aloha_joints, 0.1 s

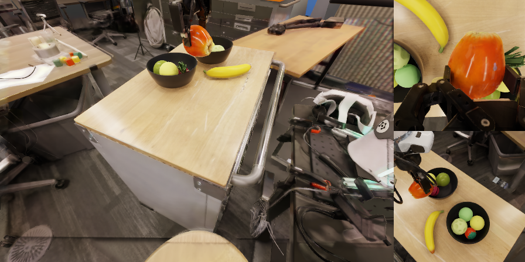R joints 14 8 -12 -111 -6 117 14, 581 -5 147, -3 -13 -99, 18 98 -13, 72. Camera 370 446 305, 29 -61 -74, -91 -41 -2
[0.236, 0.139, -0.208, -1.929, -0.100, 2.040, 0.248, 0.82]

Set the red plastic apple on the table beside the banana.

[0.250, -0.013, -0.202, -2.151, -0.064, 2.140, 0.417, 0.37]
